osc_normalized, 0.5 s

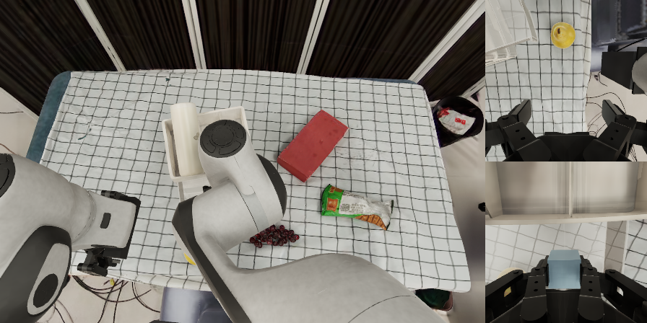R 454 35 172, -1 -1 -100, 28 -96 0, 31. L 318 244 290, -4 -1 -100, -100 1 4, 85. Camera 281 -10 861, 36 4 -93, 9 -100 -1

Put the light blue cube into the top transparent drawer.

[0.000, 0.000, -0.003, 0.000, 0.000, 0.000, 0.99, 0.000, 0.000, 0.000, 0.000, 0.000, 0.000, -1.00]
